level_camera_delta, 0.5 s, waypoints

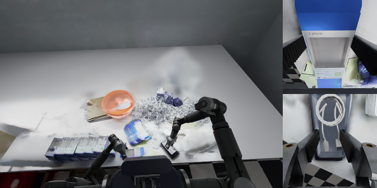R 237 1237 502, 0 100 0, 81 0 59, 39. L -132 1272 453, 23 97 2, -9 0 100, 74. Camera 1280, -1 74 67, 100 1 0

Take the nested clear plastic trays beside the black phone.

R500498500500500500499 L499489501500500500501
